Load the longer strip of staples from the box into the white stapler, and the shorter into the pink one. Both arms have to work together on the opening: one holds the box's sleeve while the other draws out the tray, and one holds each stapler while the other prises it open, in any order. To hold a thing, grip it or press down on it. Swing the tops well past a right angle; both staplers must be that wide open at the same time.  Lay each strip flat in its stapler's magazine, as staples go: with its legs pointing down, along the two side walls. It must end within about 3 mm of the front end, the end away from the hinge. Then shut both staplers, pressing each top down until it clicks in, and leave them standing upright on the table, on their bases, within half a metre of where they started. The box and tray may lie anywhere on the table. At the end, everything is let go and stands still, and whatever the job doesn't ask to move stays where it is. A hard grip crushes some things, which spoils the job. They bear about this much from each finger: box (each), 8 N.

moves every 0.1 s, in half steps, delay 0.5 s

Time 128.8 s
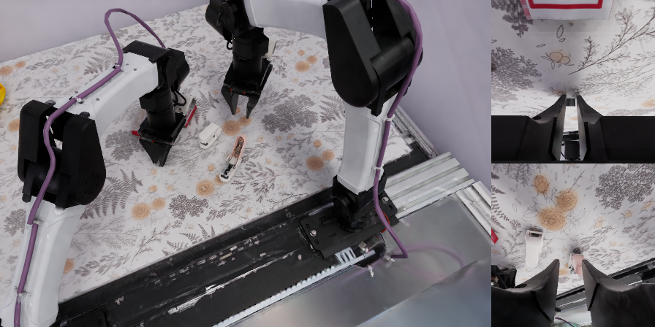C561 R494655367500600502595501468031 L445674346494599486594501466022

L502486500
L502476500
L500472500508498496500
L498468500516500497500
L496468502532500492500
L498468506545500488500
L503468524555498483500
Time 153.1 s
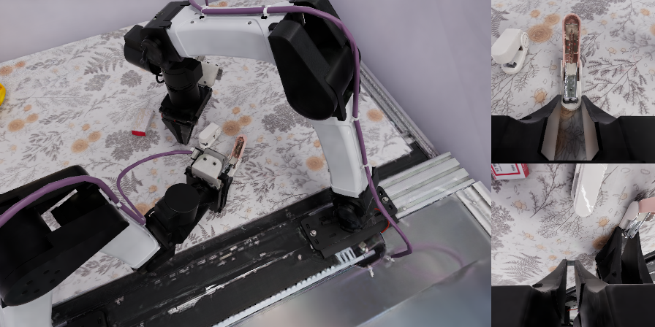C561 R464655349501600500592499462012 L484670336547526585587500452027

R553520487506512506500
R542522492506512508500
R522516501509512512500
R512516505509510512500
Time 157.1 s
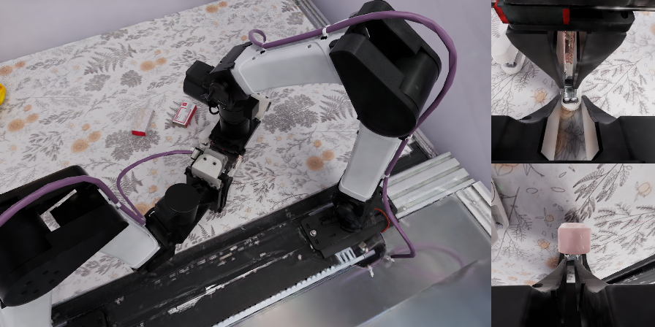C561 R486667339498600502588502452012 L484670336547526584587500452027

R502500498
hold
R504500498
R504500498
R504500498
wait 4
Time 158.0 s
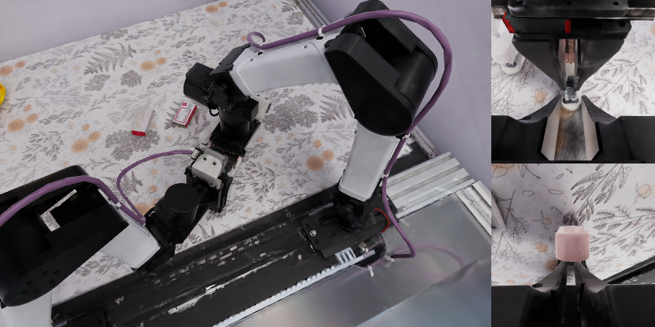C561 R486668339500600501588501452012 L484670336547526584587500452027

hold
hold
hold
hold
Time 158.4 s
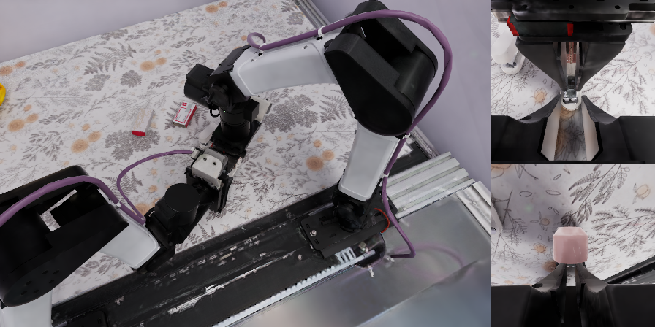C561 R486668339500600501588501452012 L484670336547526584587500451027

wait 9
R500498500502500500514
R500498500502500500511
R502498500500500500508
hold
hold
hold
R498492502
R498486502
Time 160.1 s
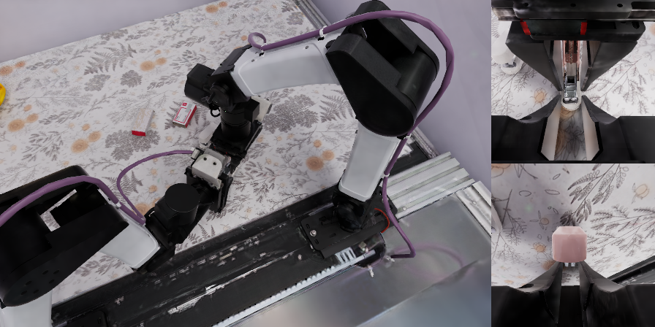C561 R486668339499600501588501452023 L484670336547526584587500451027

R498480502
R496472504
R492474506
R488478507
R484482509
R483486511504500504500
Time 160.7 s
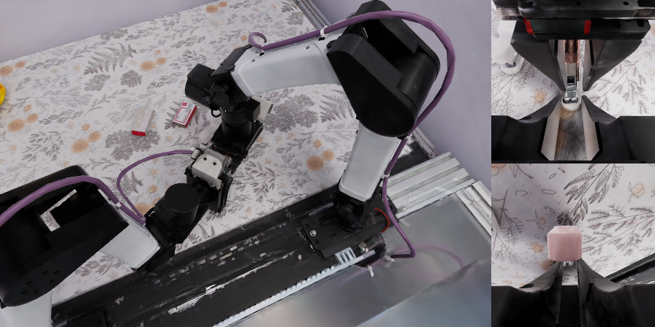C561 R487668338501600500588500452022 L484670336547526584587500451027

R481486513504500504500
R481486513504500504500
R483488511504500504500
R492496506
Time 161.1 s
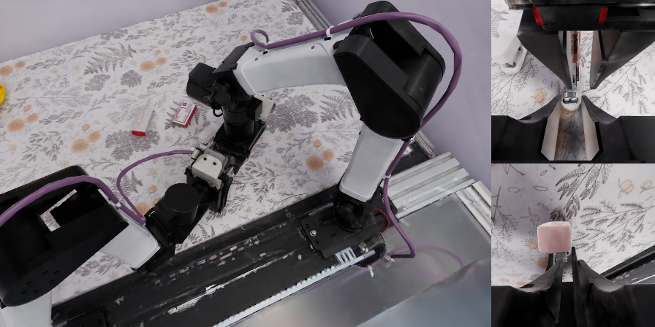C561 R489666337502600499588498452022 L484670336547526584587500451027

hold
hold
hold
hold
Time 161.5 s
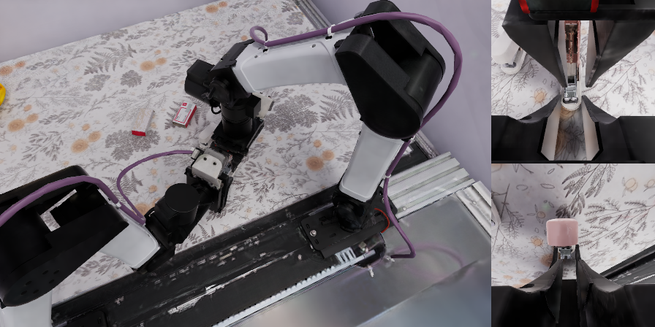C561 R487664338500600501588500452022 L484670336547526584587500451027

R515474525500502500492
R528446549500502500492
R539428568500502500489
R548424575500498500494
R555448567498494498500
R559472563498490496500
R544492538496490496500
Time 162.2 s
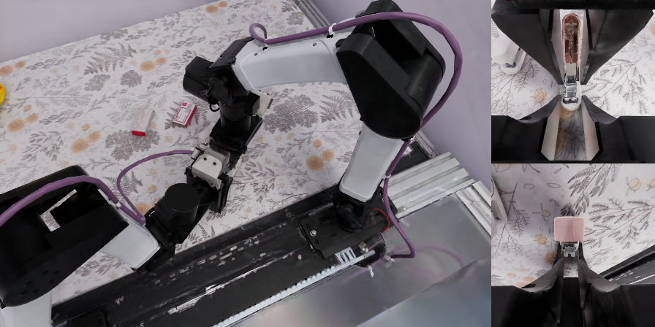C561 R487663340500600501588501452017 L484670336547526584587500451027

R535514530496490496500
R527532527496490496500
R517546523496490498500
R511556519498494500500
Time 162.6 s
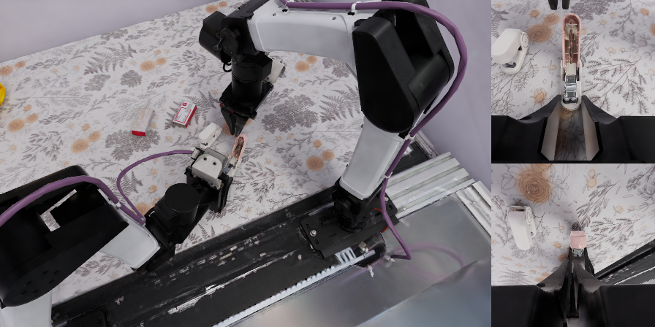C561 R493652355498600503585503448008 L484670336547526584587500451027

R500562506500494500500
R498568494498494500500
R491554482
R485540473
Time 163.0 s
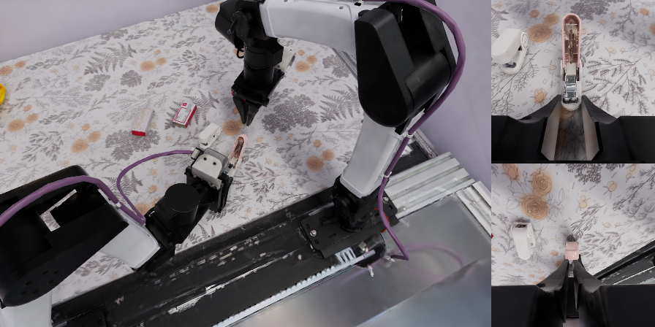C561 R498653359500600502586501449008 L484670336547526584587500451027

R478520463
R474508455
R476500451
R479494447
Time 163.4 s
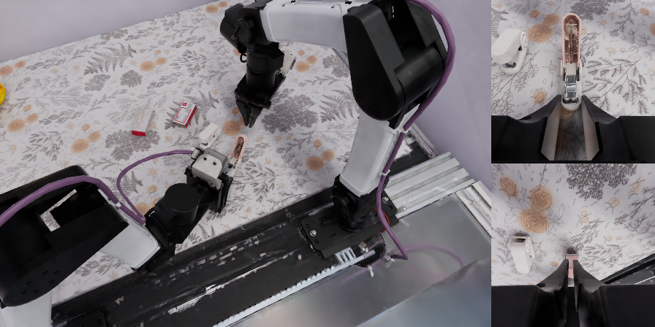C561 R499659361500600502587501450008 L484670336547526584587500451027

R479494441
R481496435
R481502433
R483506433496506498500
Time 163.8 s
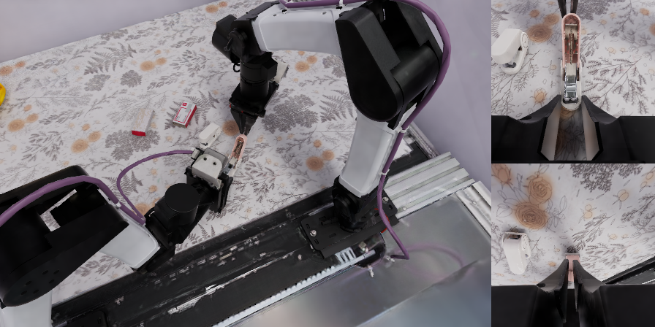C561 R495661357500600502588501453008 L484670336547526584587500451027

R491508449496506498500
R494512456496506498500
R498514462496506498500
R502514466
